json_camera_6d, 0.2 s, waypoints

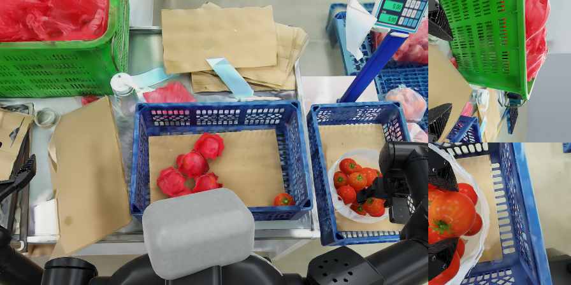R 537 213 1279, 1 51 86, -99 -10 7, 71. L -493 11 953, 33 -74 59, 94 31 -13, 92. Camera 1397, 1 -38 -92
{"right": {"position": [0.537, 0.213, 1.279], "rotation": [-0.127, 0.856, -0.502, -0.992, -0.104, 0.073], "gripper": 0.071}, "left": {"position": [-0.493, 0.011, 0.953], "rotation": [0.082, -0.596, -0.799, 0.942, 0.308, -0.133], "gripper": 0.092}}

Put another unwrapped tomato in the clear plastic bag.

{"right": {"position": [0.537, 0.213, 1.279], "rotation": [-0.127, 0.856, -0.502, -0.992, -0.104, 0.073], "gripper": 0.069}, "left": {"position": [-0.493, 0.011, 0.953], "rotation": [0.082, -0.596, -0.799, 0.942, 0.308, -0.133], "gripper": 0.092}}
